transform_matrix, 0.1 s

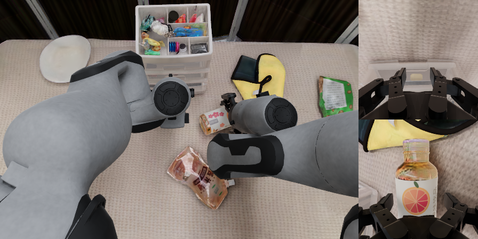R 551 -181 39, 35 14 -92, -86 -33 -38, 85. L 627 0 64, 48 3 -87, -4 100 1, 41. Camera 236 -24 834, 36 0 -93, 0 -100 0
right matrix: 0.358 -0.864 0.353 0.551 -0.934 -0.329 0.141 -0.181 -0.005 -0.380 -0.925 0.039; gripper: 0.085
left matrix: -0.874 -0.037 0.484 0.627 -0.028 0.999 0.027 0.000 -0.485 0.010 -0.875 0.064; gripper: 0.041

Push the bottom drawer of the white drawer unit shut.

right matrix: 0.358 -0.854 0.376 0.556 -0.934 -0.329 0.142 -0.180 0.002 -0.402 -0.916 0.035
left matrix: -0.876 -0.030 0.482 0.642 -0.025 1.000 0.016 -0.005 -0.482 0.002 -0.876 0.055
